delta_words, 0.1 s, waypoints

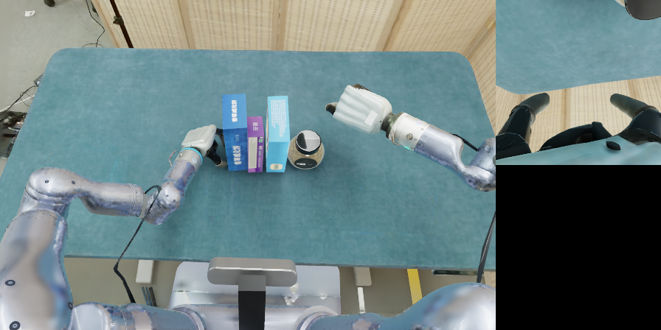R 241 656 482, 22 77 60, -94 0 35, 67, tips 3 89 122, -9 146 136, -17 81 89, -32 82 77, -48 76 69. L -77 829 464, 70 71 -1, -2 3 100, 47, tips 12 89 123, 30 133 142, 39 79 103, 47 79 80, 66 76 77. Camera 849, -1 89 46, 100 1 0

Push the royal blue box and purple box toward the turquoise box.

R left 1 tipaway 0 open 7t500501499i500500500 L right 5 down 1 near 2 tipaway 0 close 2t500500500i500500500
